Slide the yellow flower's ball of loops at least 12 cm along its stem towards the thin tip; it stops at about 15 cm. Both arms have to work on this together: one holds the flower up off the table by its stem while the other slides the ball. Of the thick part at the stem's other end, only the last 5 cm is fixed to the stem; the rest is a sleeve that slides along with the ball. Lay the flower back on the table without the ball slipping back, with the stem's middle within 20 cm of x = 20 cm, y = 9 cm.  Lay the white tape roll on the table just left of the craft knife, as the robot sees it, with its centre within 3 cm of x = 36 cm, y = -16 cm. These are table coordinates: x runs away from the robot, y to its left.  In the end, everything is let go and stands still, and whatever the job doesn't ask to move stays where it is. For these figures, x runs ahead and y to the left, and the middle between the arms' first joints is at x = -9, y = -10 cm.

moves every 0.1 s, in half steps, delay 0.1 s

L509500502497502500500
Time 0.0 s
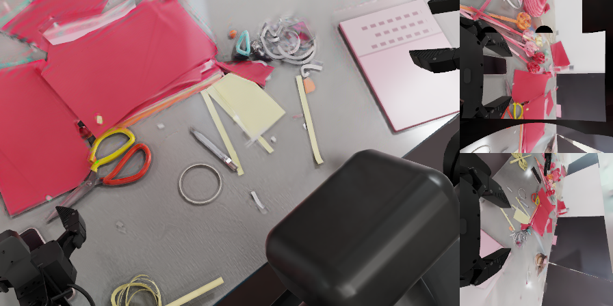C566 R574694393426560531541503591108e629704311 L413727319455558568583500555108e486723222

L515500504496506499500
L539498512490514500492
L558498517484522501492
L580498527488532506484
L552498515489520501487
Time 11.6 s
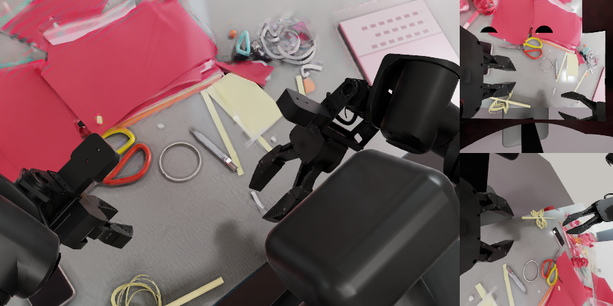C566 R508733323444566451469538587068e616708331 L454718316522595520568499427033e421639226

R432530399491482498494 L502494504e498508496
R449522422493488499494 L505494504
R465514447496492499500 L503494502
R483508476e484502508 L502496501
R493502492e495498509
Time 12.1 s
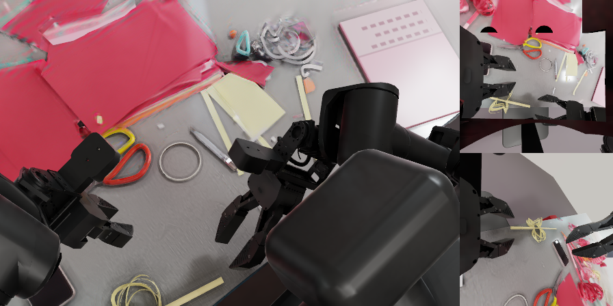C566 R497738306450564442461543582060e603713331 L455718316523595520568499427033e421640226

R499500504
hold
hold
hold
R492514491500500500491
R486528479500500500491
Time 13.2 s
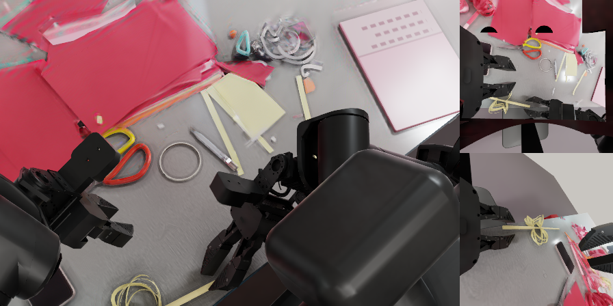C566 R490751297449565443461542582031e601715327 L455718316522595520568500427033e421640226

R497508490498500499468
R498502499500500500478
R498500499500500500490
R501502498500500500490
R500502500500500500490
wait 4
R500482503
R501464508
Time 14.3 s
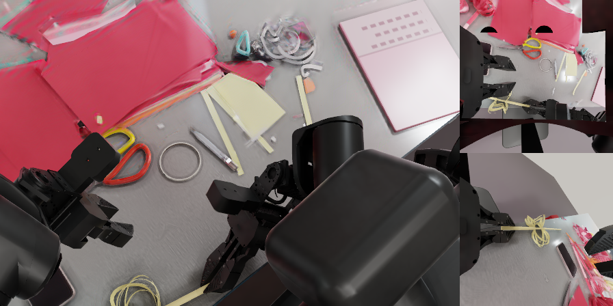C566 R491752296450565443461543582010e600715329 L455718316522595520568500427033e421640226

R496442538499492504490 L513504500
R495436565498484506490 L526506500
R493462603501478506490 L554514499
R493488619499474507490 L574520499
R497504617499476504490 L584524497
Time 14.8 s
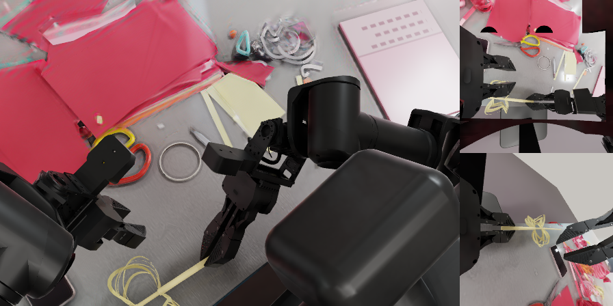C566 R490741312457560433446543573010e596709343 L464720316522595521569500427033e421641230

R498506603500478503490 L578522497
R497504569500484503490 L555516497
R499504547502492501490 L536508500
R501502518 L516504499
R499500507 L507500501
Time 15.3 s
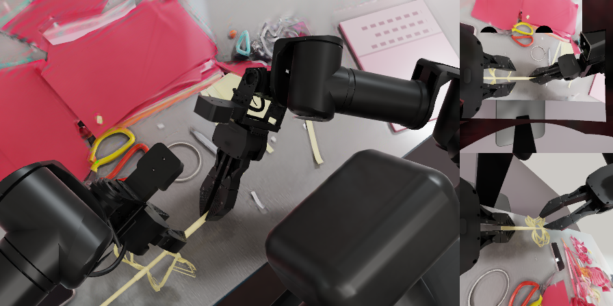C566 R490742327464560428437542566010e595701356 L476724315523595520568500427034e421644237

hold
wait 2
L506520505
L511540509
L520572510498500499496
L523590513
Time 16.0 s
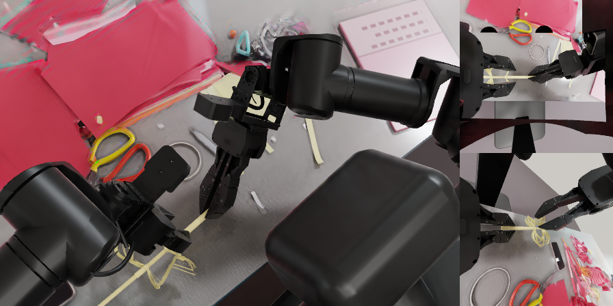C566 R490741327465560428437542565010e595701357 L477730317522595522568501427033e422648239

L522580507
L516560505
L506530505500500500477e504526505
L503512500500500500478e501516498
L502500501501500498484
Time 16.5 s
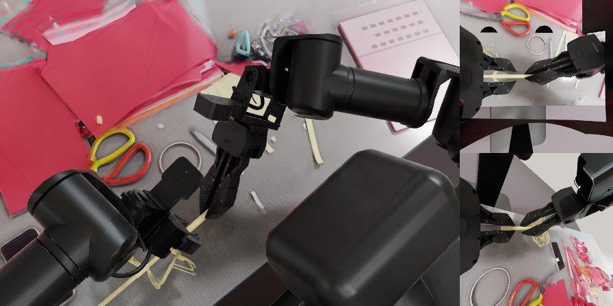C566 R490741327465559428437542565010e595701357 L481743319522595521568500426012e423655243

hold
hold
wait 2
L492500491
L481500482
L463502466
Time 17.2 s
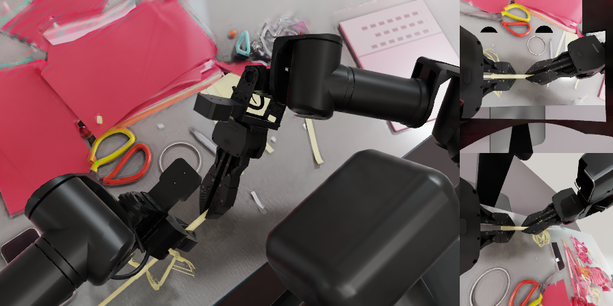C566 R490741327465559428437542565010e595700357 L479743317523595521568500426010e422655239

L452502455
L445500447
L443500446
L445500447
L445502447
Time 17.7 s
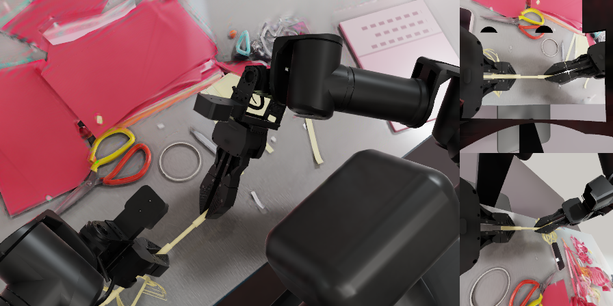C566 R490741327465560428437542565010e595700357 L466743305523595521567500426010e421653222

L447502448
L450502451e515508425
L464502465e512510449
L482502478
L493500489
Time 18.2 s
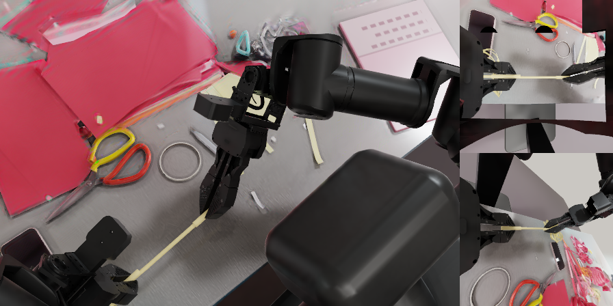C566 R490741327465560428437542565010e595701357 L455743296523595521568500426010e424653207

L499500494
hold
hold
L501500498500500500519
L501498498500500500519
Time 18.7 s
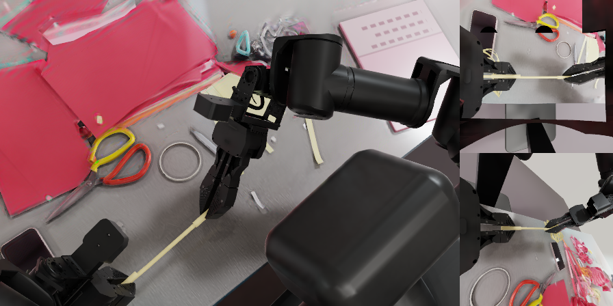C566 R490741327465559428437542565010e595701357 L455743295523595521568500426013e424653206

R500516500 L498480499499500502515
R500532500 L497464500499500502506
R503548500500500497490 L493430502
R501554498 L490408497
R501544498 L475404490
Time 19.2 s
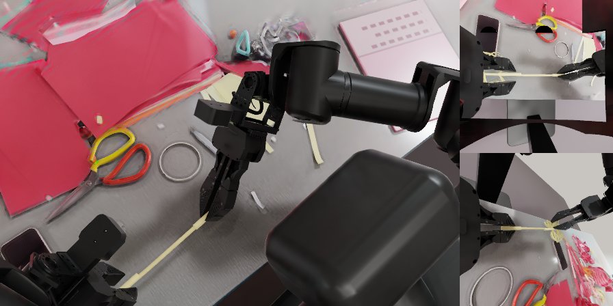C566 R490749328465560428437541565010e595702355 L455731293523595519567499426028e425650203

R502532497 L463410479
R501516498 L465436480
R501508498 L474456488
L489480494
L494490501
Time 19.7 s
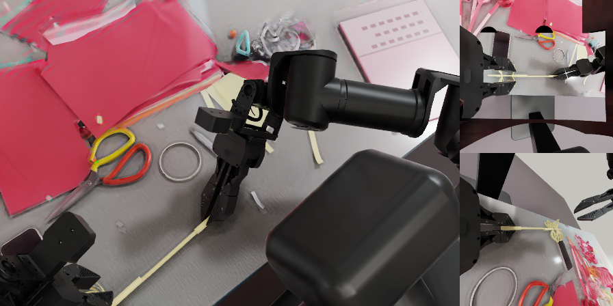C566 R490753327465560428437542565010e595703354 L449717289523595520568500426028e428648195

L499498502
L498498503
L498498503
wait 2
R500500500501500498516
R502500501501500498516
R501486511500500500513
R503472522500500500506
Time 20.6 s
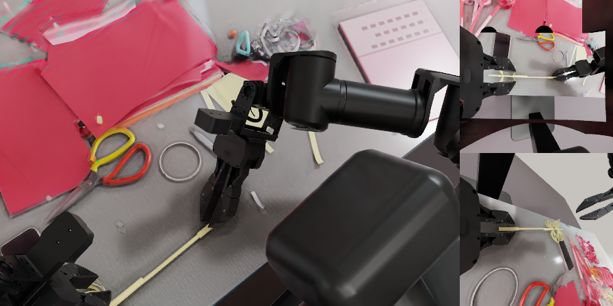C566 R490753327465560428437542565023e595702355 L449717289522595521568500426028e428647195

R509448540
R513432551
R518426555
R523426548
R520444536
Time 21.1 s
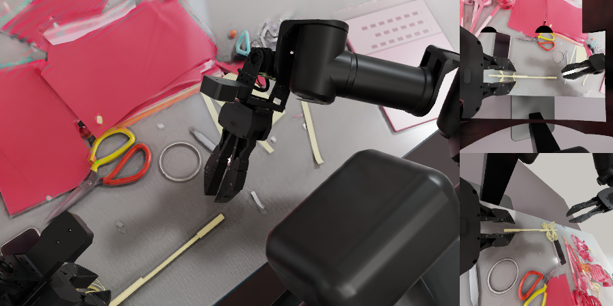C566 R494738338466560428437543565025e597697360 L449717289522595521568500426028e428647195

R513462525
R509482512
R504492505
hold
hold
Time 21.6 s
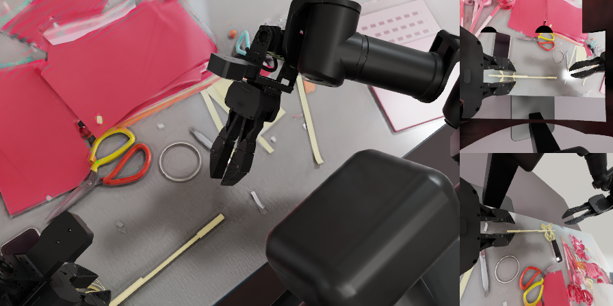C566 R496733341465560428437542566025e599694362 L449717289522595521568500426028e428647195

hold
hold
hold
hold
hold
hold
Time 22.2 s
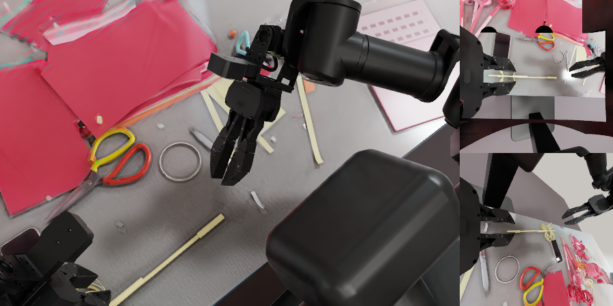C566 R496733341465560428437542565025e599694363 L449717289522595521568500426028e428647195

hold
hold
hold
hold
hold
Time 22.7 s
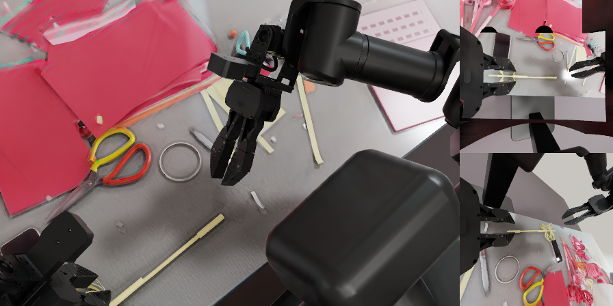C566 R496733341465560428437542565025e599694363 L449717289522595521568500426028e428647195

hold
hold
hold
hold
hold
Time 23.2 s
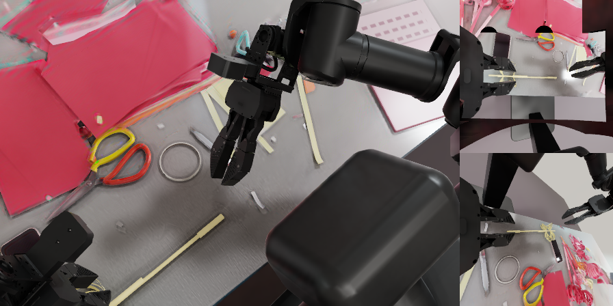C566 R496733341465560428437542565025e599694363 L449717289522595521568500426028e428647195

done
